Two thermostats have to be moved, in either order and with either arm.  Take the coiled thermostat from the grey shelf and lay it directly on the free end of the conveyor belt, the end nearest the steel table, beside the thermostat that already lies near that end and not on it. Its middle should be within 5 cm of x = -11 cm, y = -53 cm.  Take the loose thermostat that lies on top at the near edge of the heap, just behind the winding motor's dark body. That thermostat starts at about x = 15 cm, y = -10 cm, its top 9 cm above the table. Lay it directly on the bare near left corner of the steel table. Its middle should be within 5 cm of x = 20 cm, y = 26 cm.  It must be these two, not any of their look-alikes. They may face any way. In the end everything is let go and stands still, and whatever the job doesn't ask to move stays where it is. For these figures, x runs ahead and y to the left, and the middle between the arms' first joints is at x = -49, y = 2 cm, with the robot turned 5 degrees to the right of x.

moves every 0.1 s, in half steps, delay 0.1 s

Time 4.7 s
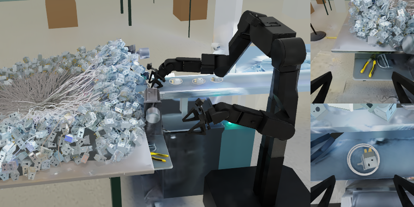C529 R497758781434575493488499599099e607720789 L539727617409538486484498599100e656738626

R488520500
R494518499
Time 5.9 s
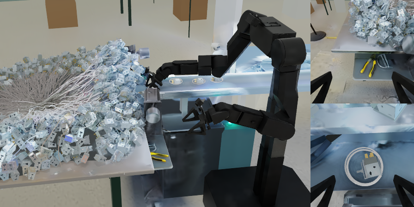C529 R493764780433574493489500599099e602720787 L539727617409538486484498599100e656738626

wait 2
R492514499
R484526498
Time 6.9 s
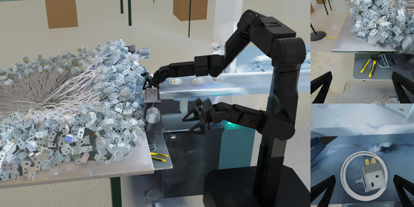C529 R488769780433574493488499599099e596718785 L539727617409538486484498599100e656738626

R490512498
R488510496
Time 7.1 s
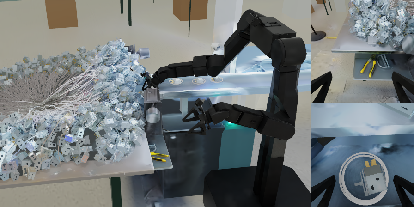C529 R487770780433574493489499599099e595717785 L539727617409538486484498599100e656738626

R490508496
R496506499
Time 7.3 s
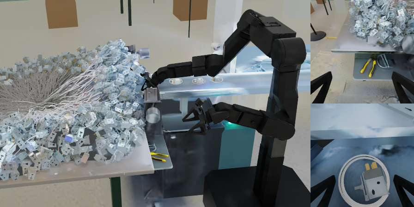C529 R485771780433574493489499599099e593717784 L539727617409538486484498599100e656738626

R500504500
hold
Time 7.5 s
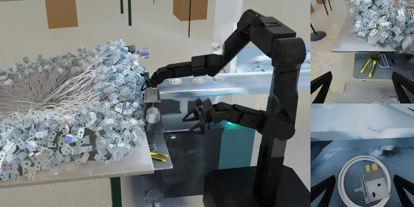C529 R485771780433574493489500599099e593717784 L539727617409538486484498599100e656738626

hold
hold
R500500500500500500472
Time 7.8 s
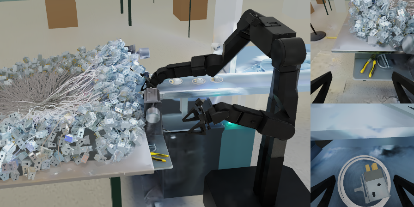C529 R485771780433574493489500599099e593717784 L539727617409538486484498599100e656738626

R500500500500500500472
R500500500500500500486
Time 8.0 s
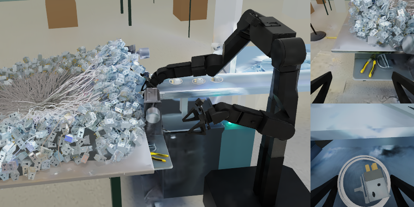C529 R485771780433574493489499599086e593717784 L539727617409538486484498599100e656738626

R500500500500500500487
R500500500500500500487
R500500500500500500487
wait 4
R506472501
R514444504
